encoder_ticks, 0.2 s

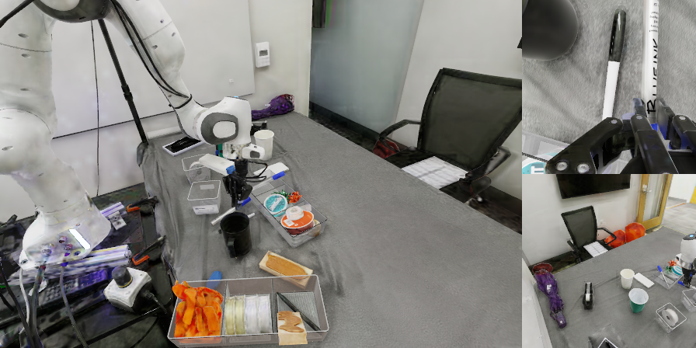R joints -6 25 0 -134 -22 147 -4, 448 -78 42, -21 -19 -96, -28 95 -12, 14. Camera 260 -731 621, 33 75 -57, 89 -44 -7
1979,2330,2043,521,1796,3719,2006,14

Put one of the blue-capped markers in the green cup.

1985,2158,2082,456,1851,3606,1988,0
